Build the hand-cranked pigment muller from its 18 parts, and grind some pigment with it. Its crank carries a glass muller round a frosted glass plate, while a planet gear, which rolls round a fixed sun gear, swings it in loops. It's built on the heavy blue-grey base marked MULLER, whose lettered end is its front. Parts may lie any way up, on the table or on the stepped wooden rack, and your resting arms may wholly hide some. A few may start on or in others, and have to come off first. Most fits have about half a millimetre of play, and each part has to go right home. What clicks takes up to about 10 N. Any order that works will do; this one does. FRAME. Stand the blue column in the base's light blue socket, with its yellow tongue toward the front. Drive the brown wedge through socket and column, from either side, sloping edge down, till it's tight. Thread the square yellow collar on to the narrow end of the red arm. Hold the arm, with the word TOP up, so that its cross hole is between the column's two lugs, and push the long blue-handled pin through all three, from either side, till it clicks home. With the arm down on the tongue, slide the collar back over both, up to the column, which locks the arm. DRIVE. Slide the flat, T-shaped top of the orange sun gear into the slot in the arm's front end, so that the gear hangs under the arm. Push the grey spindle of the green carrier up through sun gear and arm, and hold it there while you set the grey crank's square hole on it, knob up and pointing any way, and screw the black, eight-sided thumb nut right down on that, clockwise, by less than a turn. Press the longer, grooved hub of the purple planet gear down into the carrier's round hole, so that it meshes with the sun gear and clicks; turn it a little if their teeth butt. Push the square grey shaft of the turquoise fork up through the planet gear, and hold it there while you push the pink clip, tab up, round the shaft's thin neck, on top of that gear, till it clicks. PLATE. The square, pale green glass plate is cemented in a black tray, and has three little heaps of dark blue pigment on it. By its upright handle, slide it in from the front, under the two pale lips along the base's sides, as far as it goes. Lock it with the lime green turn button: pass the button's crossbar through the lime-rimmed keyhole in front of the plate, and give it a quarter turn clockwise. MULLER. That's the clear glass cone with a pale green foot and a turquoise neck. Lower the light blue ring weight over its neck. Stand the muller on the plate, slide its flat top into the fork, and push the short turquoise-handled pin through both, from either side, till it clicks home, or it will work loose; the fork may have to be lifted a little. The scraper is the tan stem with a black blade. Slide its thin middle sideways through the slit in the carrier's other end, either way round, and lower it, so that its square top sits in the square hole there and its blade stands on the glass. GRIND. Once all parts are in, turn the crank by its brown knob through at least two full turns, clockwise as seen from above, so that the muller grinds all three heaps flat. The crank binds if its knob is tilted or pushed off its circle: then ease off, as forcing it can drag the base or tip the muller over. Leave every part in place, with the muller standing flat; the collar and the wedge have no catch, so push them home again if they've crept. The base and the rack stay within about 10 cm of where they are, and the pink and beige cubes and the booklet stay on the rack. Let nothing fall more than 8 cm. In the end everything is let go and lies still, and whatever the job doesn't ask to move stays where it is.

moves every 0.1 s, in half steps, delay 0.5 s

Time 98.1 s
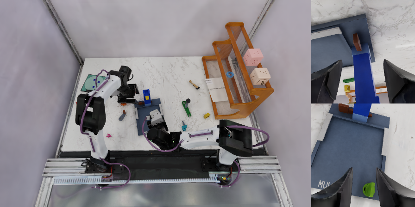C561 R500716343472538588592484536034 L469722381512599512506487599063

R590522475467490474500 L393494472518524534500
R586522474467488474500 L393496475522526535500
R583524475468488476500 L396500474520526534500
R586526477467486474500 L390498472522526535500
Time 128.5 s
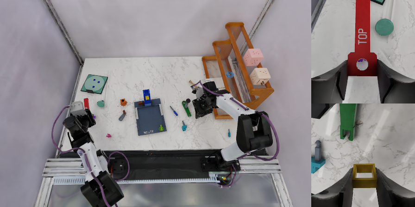C561 R557729355471593522590519538030 L406711351482535592598496521041

R427466507503514534490 L587484470495526482490
R415464507504516537490 L597470465498530482490
R429468507504512532490 L574466474502522487490
R430464510506512533490 L569470470499518484490
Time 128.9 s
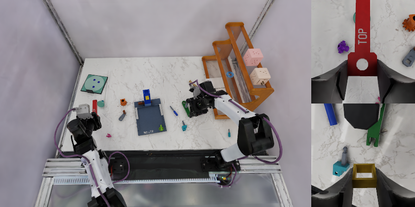C561 R548725356462589525590529533030 L417712347496537593599493508041

R426460515505514535490 L572474467499516484490
R416456515507516539490 L584468463499520484490
R430462513506512533490 L561466472502512487490
R429460514506512533490 L553466473500508486490
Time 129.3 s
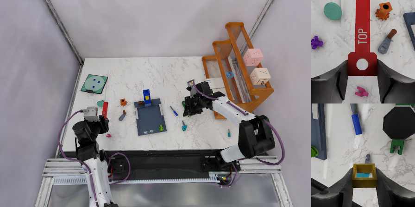C561 R538723355454584528588539527030 L431711343512539591599486492041

R424456518508514535490 L552468475500504486490
R413452517507516539490 L568460469501510484490
R432460514507512532490 L549460478505506486490
R430458520508514535490 L534458487506496485490
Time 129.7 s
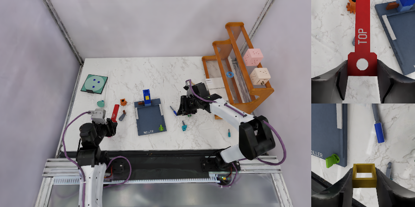C561 R529720356446578532584550521030 L445711338530540587595481476041

R422456524508518537490 L526458494504490483490
R419456522508518537490 L537458489506498485490
R411456523507520539490 L538458490504500483490
R409456529506522541490 L525454503506494485490
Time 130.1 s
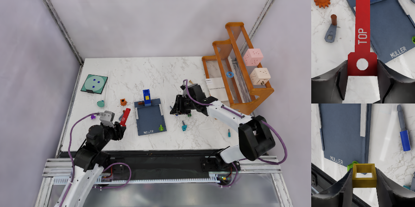C561 R519716356439571535578560517030 L457710332544541580590476462041

R418458531507522539490 L519454508506490485490
R413456530507522539490 L513452509507492486490
R412450532508524542490 L509454508507494486490
R418450531509522540490 L502456511507492486490
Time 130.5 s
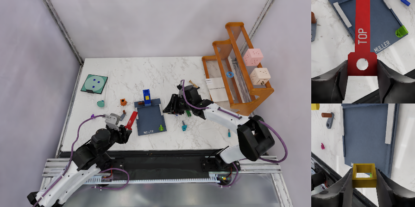C561 R509712356431561540570570513030 L463710328548541577587474459041

R415444531510524541490 L503456509507494486490
R421438533512524542490 L504458508507496486490
R423436534512524542490 L504458508506496487490
R446440533510518534490 L503464507505496489490
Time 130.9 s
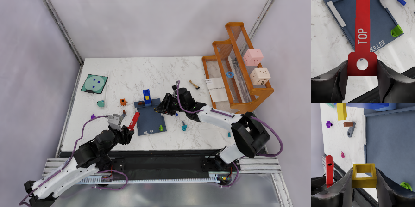C561 R497710358427551545560580507030 L464710328547541578588473461041

R452436530513516531490 L502474504503498492490
R455432527514514529490 L501492503
R449432521514512529490
R451438517513510526490 L500506500
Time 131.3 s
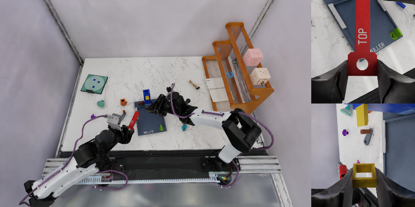C561 R486709358425542551550587502030 L465707329547539579588472461041

R462444520511510522490 L501506498
R471446517511508520490 L502506497
R475448512512508518490 L502506497
R475452505510506517490 L502504497
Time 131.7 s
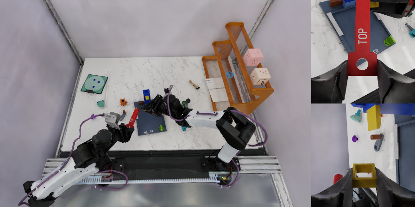C561 R481707358425536555543590500030 L465703330548535581587469462041

R474456502511504515490 L501504498
R479460502510504514490 L501504498
R480460501510500514490 L501504498
R480462501508500513490 L502504497
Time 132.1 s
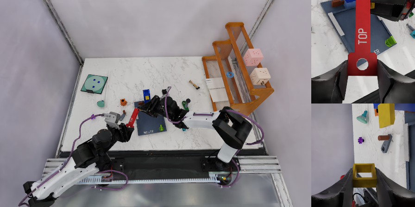C561 R478706358425533558540592499030 L465704330547535581587469462041

R480462501508498513490 L502504497
R480462501508498513490 L501504498
R480462501508496513490
R480462501508496513490
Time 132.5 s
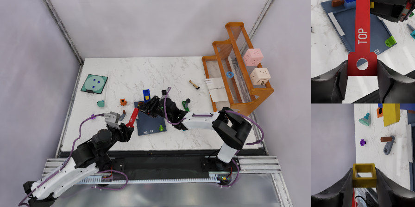C561 R477705358427532561539592499030 L465704330547535581587469463041

R483464500508496513490 L501504498
R484472501506498509490
R489480502505498506490
R497490505
R503500507
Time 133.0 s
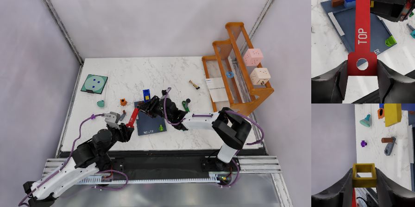C561 R477704358427530561538593500030 L465704330547535581587469462041

R505506506
R507508505
R507506505
R505506503
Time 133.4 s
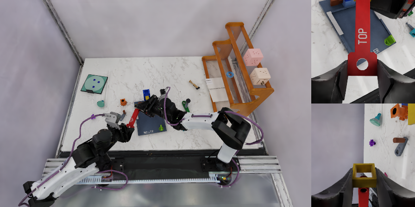C561 R474699358424524561533594504030 L465704329548536580587469462041

R503506502
R504506501
R504506501
R504506501
R504506501
R503506499
R503506499
R503506499
R503506499
R503506499
R503506499
R504506498501498496490
R504506498502498494490
R503504495503498492490
R502500497
R501496496
R499492497
R499488497
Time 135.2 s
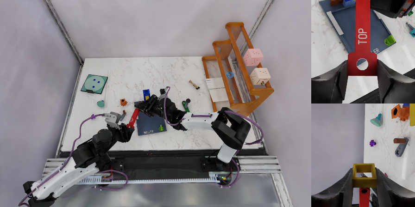C561 R474700358424525560534594504030 L465704329548536580587469462041

R499488497
R499488497
R499488497
R499488497
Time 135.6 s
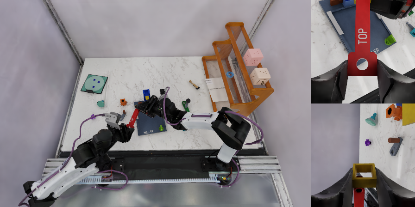C561 R475702357425528560538593504030 L465704329548536580587469462041

R498488499
R498492499
hold
hold
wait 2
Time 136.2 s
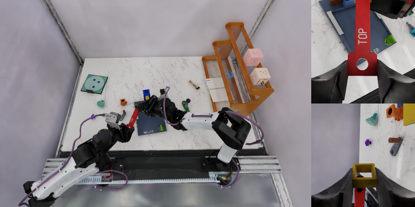C561 R475701357425527560537593505030 L465704329548536580587469462041

R499498502501500503490
hold
R497496501
R497496501
R497496501
R499496502
R499496502
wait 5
